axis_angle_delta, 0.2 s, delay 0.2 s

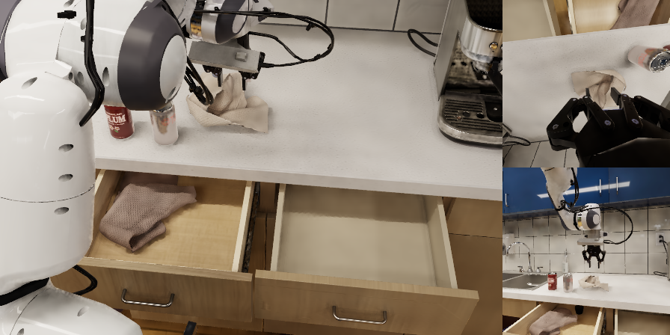R 697 -146 339, 21 1 -98, 11 99 4, 50. Camera -301 -270 1062, 71 6 -70, 8 -100 0

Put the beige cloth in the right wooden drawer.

position: 1.7 1.0 -0.4; rotation: -0.31 0.43 0.85 4.2; gripper: 5.0
